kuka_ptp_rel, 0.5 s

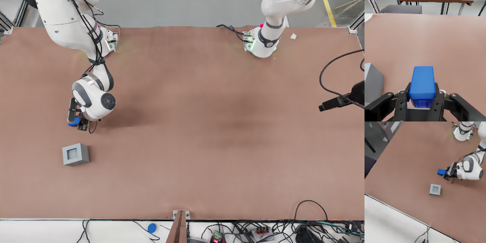R joints 34 25 -20 -123 -44 124 136, 520 -17 77, -3 -71 -70, -100 -2 6, 47. Camera 873 536 1046, -33 0 -94, 1 100 -1

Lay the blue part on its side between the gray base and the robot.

PTP_REL {A1 3.26, A2 7.83, A3 -0.71, A4 4.00, A5 -0.89, A6 -4.36, A7 5.80}
GRIP(6.7)
